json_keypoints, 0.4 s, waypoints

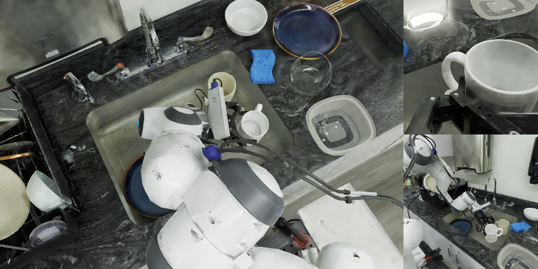R 471 -133 9, -26 -86 -44, -93 34 -13, 81. Camera 154 196 999, 34 -17 -92, -45 -89 0
{"arm": {"points": [501.9, -29.9, 61.6, 517.8, -150.6, 15.2, 423.7, -115.7, 2.5]}}

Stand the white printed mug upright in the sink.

{"arm": {"points": [520.5, -24.2, -7.8, 529.6, -139.4, -52.2, 470.2, -128.3, -52.0]}}
